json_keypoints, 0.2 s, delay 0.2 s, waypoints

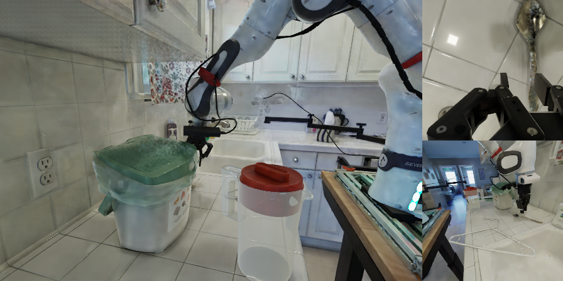R 642 -163 82, 8 -4 -100, 92 39 6, 37. Camera 390 622 370, 22 -95 -22, -97 -23 1
{"arm": {"points": [632.9, -158.3, 202.0, 616.2, -174.1, 80.8, 668.8, -151.9, 84.1]}}

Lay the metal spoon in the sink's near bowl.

{"arm": {"points": [654.7, -156.8, 205.4, 644.0, -176.4, 84.1, 694.3, -149.2, 88.8]}}
